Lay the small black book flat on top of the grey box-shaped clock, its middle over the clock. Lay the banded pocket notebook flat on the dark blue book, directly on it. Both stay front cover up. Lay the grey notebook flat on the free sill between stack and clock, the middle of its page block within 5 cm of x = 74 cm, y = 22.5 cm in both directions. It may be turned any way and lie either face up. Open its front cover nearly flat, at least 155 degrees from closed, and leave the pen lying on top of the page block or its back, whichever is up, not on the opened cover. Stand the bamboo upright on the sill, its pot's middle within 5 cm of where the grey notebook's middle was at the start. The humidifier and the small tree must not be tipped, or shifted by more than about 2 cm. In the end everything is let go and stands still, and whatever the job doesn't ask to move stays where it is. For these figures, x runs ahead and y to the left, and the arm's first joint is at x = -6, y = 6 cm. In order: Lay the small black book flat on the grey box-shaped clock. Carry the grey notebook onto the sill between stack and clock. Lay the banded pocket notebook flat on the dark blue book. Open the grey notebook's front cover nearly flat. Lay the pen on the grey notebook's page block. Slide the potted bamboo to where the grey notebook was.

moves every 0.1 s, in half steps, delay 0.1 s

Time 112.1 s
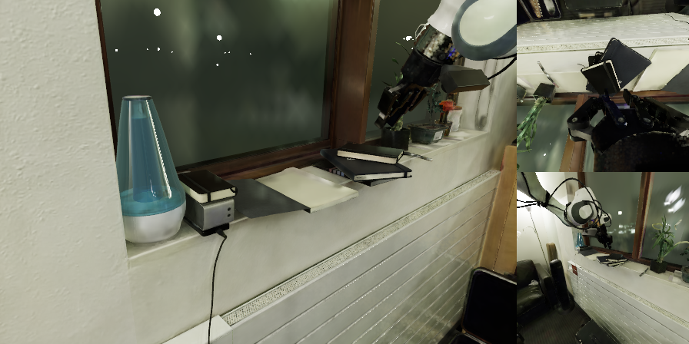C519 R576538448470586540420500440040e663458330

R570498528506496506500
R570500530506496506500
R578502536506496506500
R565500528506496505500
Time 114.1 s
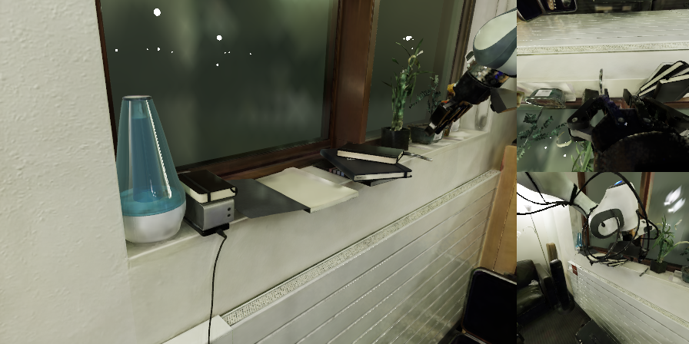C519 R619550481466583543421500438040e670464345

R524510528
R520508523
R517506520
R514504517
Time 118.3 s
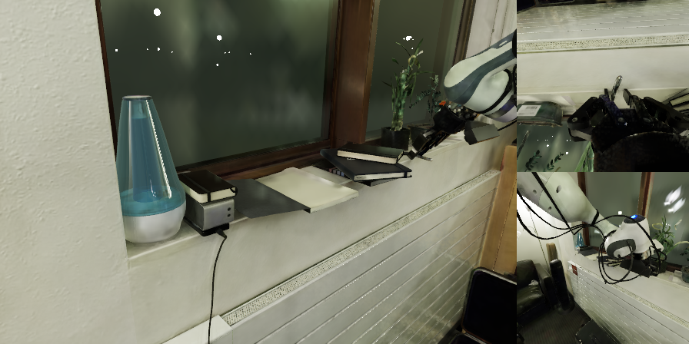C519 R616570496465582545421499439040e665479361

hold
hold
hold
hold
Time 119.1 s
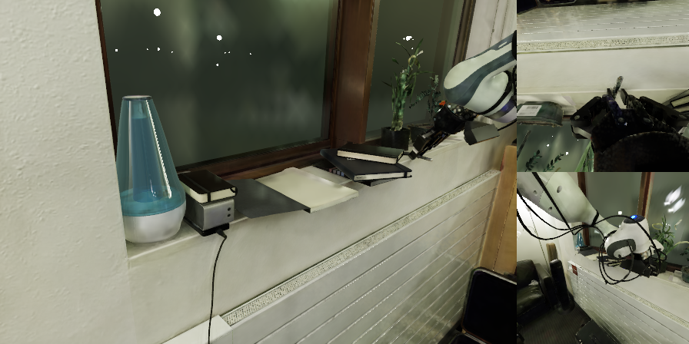C519 R616570496466582545421500439022e665479361

R500500500500500500483
R500500500500500500492
R500500500501500502492
R500500500501500502492
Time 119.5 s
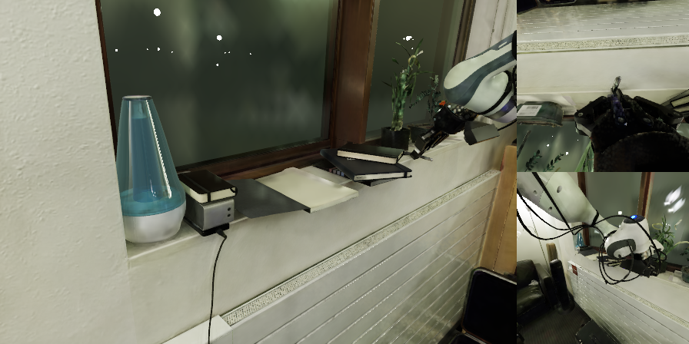C519 R617570496466582545421500439008e665479361

hold
hold
hold
hold
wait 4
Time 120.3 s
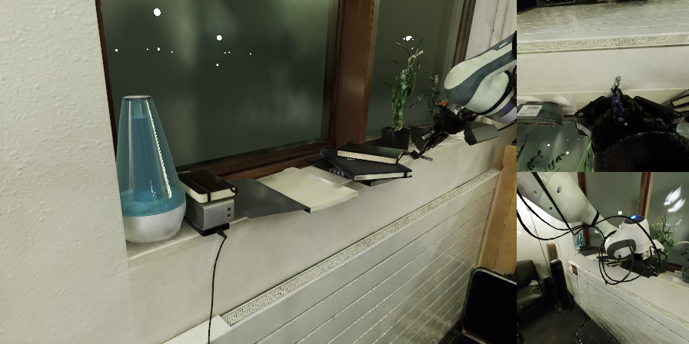C519 R617570496465582545420500439008e665479361

hold
R499466496
R496432495
R493400492
R493382483
R484384469
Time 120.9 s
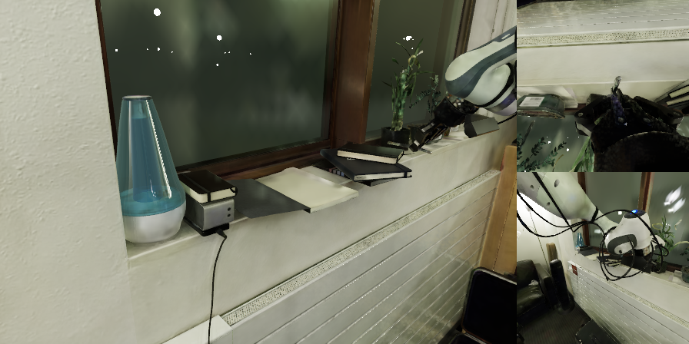C519 R615560497464580547421500439008e665476359

R476396457494500495492
R460428441494500494492
R449454430494502494492
R451476430494502494492
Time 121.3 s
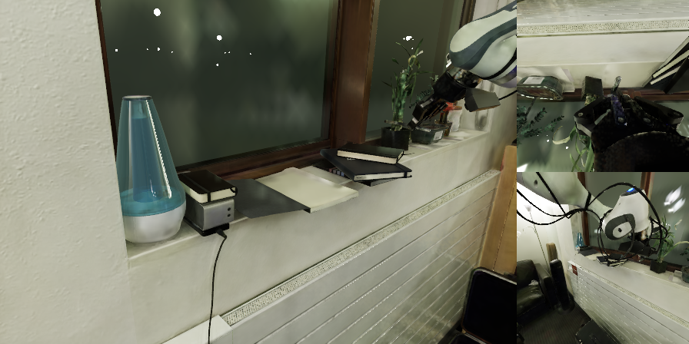C519 R608546493462580547422500438008e664471353

R451490423494502494492
R454492422496504493492
R454490420496504495493
R474490437498504494492
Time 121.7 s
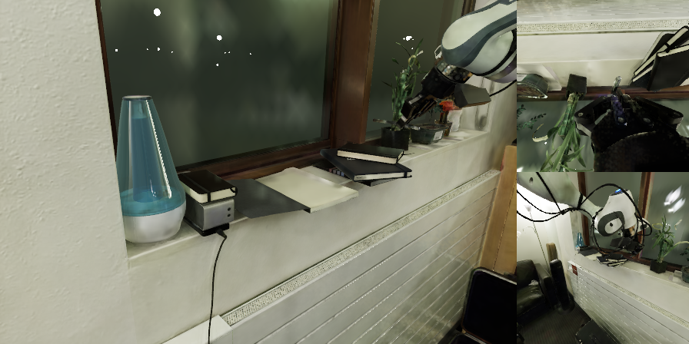C519 R597545484462581545422499437008e662469349

R472488438498504494492
R469490436498504494493
R459488431498504494492
R472490444
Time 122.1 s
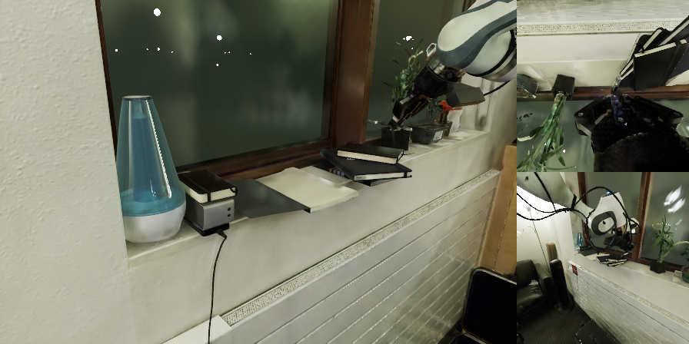C519 R588544477463581544422499437008e660467345

R467490443
R465490442501502496493
R454490435
R470492446
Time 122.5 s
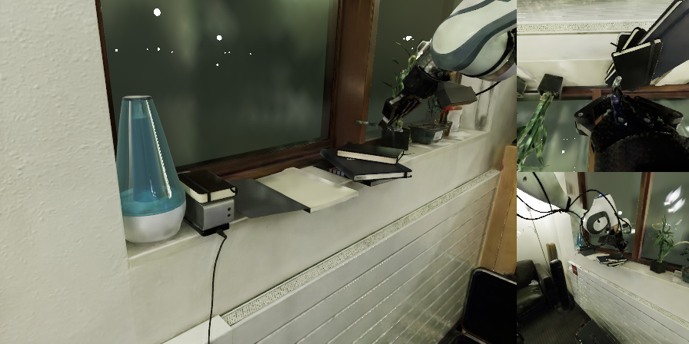C519 R581544470462582544423499437008e658466342

R466492446501502496492
R464492446501500496492
R454492441
R470492453
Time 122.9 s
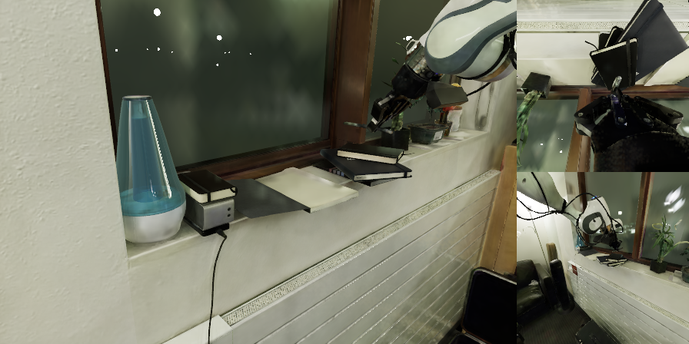C519 R570543462462582543424499435008e656465339

R465492450499500496493
R463492451499500496492
R453492445501498496492
R467492456
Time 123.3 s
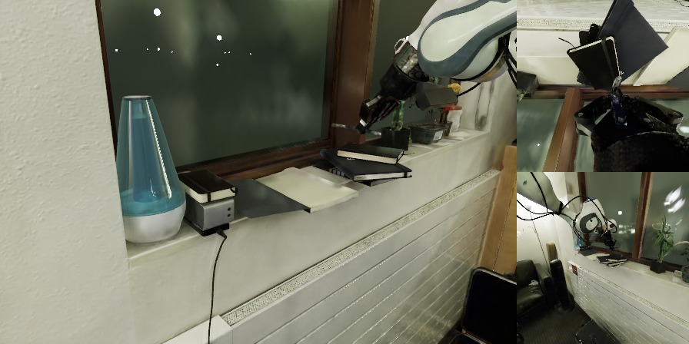C519 R561543455461582542426499433008e653465337

R463492455501500496493
R459492456501500496493
R447492452501498496493
R462492466
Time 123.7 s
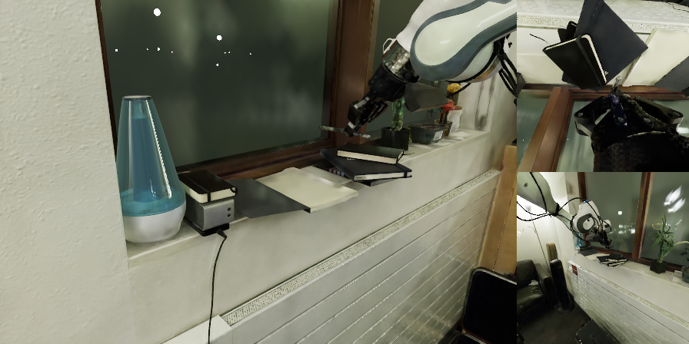C519 R552543448460582541428499431008e651465335

R458492465501498497493
R452496467
R442498464501498496493
R434512462e476514503
